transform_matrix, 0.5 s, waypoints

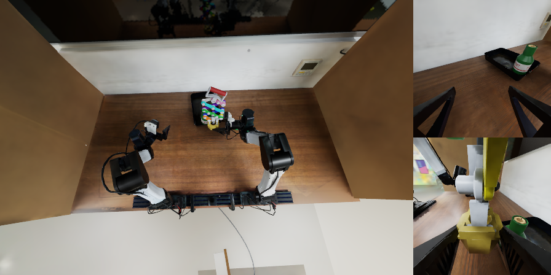R 398 -27 164, 15 99 -8, 99 -15 1, 61. L 430 284 130, 86 -44 -26, -45 -89 -1, 89. Camera 28 26 910, 37 0 -93, -4 -100 -1
right matrix: -0.002 0.989 0.147 0.398 0.084 -0.147 0.986 -0.027 0.996 0.014 -0.083 0.164; gripper: 0.061
left matrix: 0.226 -0.455 0.861 0.430 -0.122 -0.891 -0.438 0.284 0.967 -0.006 -0.257 0.130; gripper: 0.089

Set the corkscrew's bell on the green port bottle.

right matrix: -0.007 0.988 0.154 0.437 0.088 -0.153 0.984 -0.015 0.996 0.021 -0.086 0.175; gripper: 0.020
left matrix: 0.207 -0.542 0.815 0.437 -0.136 -0.840 -0.525 0.250 0.969 -0.002 -0.248 0.121; gripper: 0.090
